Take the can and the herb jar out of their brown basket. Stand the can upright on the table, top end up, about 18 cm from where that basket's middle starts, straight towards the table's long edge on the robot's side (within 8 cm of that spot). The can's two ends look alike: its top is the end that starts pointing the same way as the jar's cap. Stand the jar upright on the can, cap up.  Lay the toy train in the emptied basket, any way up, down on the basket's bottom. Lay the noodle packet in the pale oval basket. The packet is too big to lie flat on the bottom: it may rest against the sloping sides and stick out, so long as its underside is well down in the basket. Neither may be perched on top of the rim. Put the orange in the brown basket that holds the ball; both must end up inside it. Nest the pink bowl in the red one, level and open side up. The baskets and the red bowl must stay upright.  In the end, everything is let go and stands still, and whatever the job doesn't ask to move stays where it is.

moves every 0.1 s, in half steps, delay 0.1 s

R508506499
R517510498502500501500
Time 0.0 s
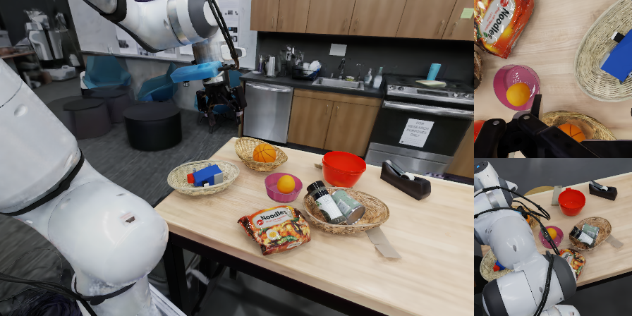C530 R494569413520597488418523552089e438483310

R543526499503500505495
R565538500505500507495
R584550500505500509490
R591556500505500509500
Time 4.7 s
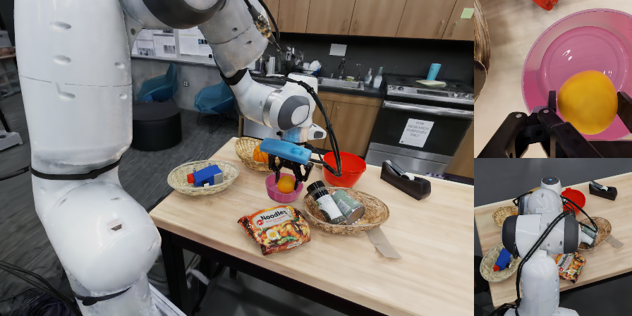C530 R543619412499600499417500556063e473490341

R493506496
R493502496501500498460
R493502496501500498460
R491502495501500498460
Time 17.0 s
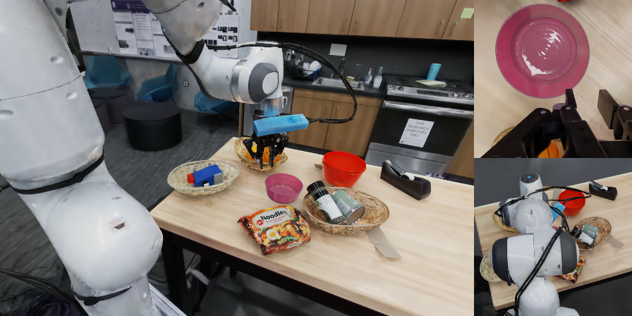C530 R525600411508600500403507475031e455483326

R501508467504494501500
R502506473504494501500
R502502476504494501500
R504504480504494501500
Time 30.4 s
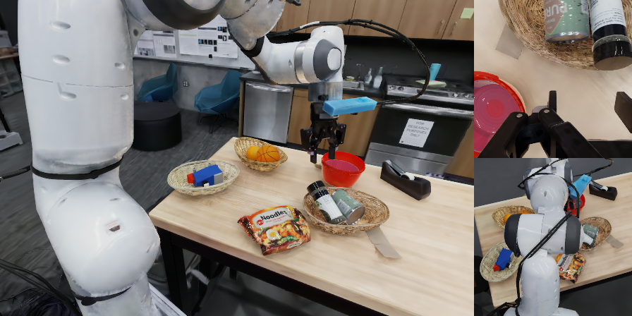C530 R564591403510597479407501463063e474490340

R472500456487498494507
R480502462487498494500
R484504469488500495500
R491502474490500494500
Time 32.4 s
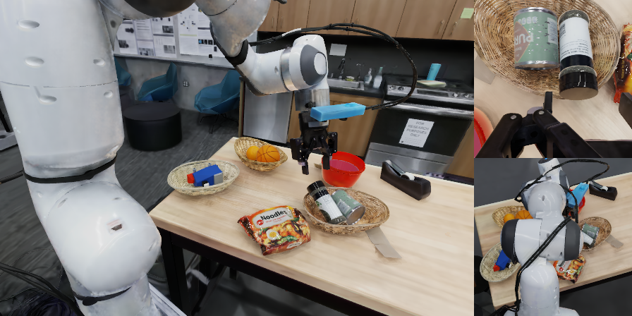C530 R558593393514594468408500461070e469487336

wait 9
R502512494
R505524491
R507550482
R511574475
R511584475
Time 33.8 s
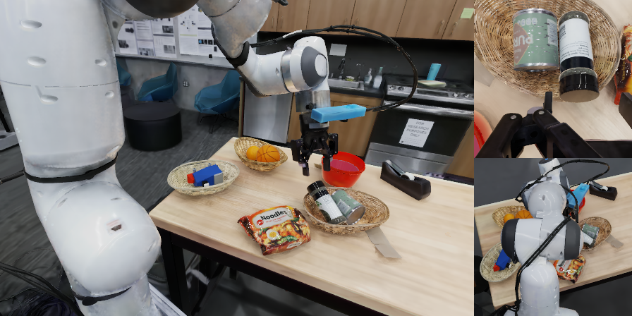C530 R558595392513594467408499461070e469487336

R512584476
R508564484
R508544491
R504526495504498498490
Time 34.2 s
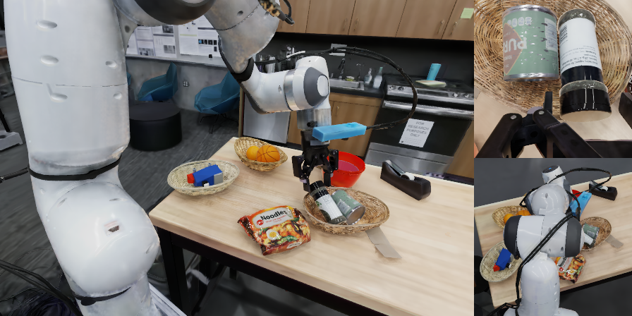C530 R559605388512593466408498461070e472489338

R504514498504498498490
R504510498505498497460
R504510498505498497460
R504510498504498498460
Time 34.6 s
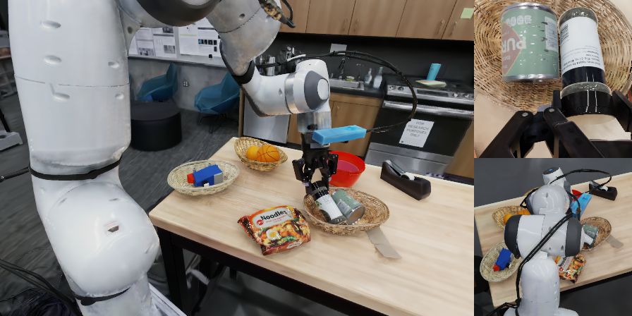C530 R560606388512593466408498461052e473489339

R503510497504498498460
R503510497504498498460
R500510497504498498460
R500510497
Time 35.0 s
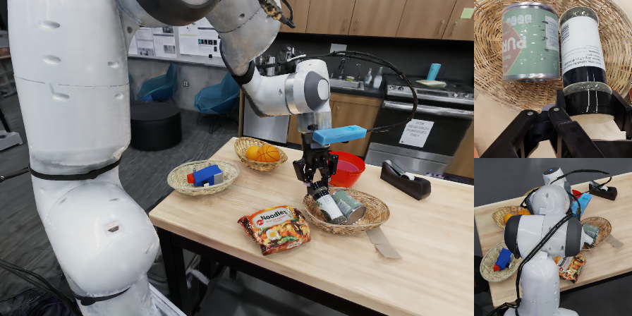C530 R560607388513594467408499461049e473489339

R500510497
R500510497
R500510497
R498498496
R497486495
R492454494
R486420491
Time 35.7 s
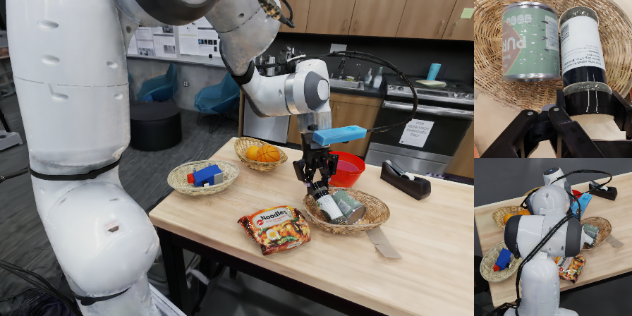C530 R560606388513594468408499461049e472489338

R483380489506498502490
R477350486510498506490
R488350480523498514490
R502360473533496520490
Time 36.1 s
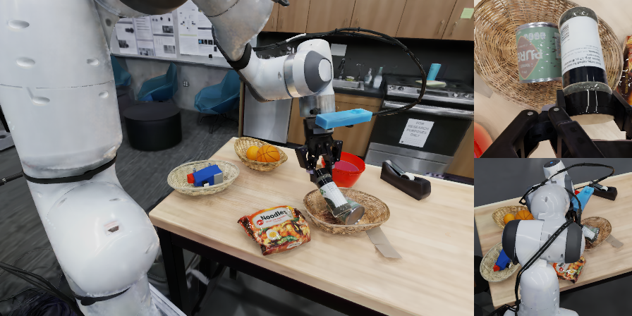C530 R560592387514594470408502462049e467486333

R524398455537496521490
R542430444539496522490
R542456447535496521490
R548476452533494520490
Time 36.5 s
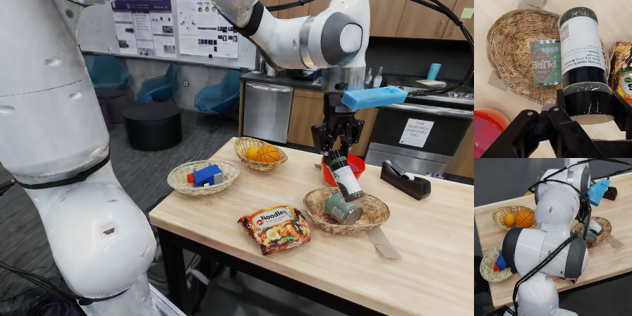C530 R564577380507599488407502463049e462484325

R553486456534494518490
R557490457534494518490
R567498454536494517490
R573504454536492517490
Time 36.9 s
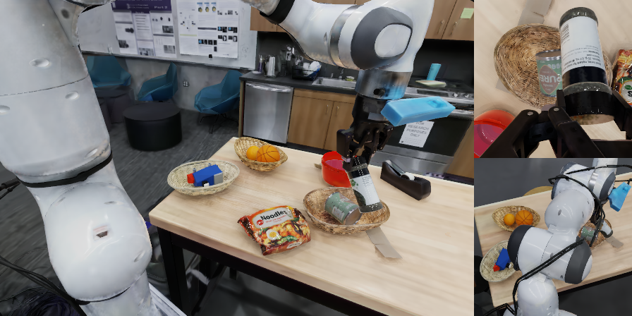C530 R572575370499600504407501463049e464484322

R573508454536492517490
R574510455534492518490
R576512456536492517490
R578514456536492517490
